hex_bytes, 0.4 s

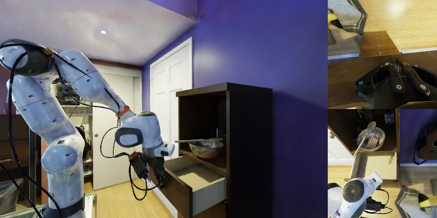R -12 347 602, 17 95 25, -48 -14 87, 12. Camera 493, 0 0 100, 100 0 0

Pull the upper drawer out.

8CE8007BF79881181EFEB
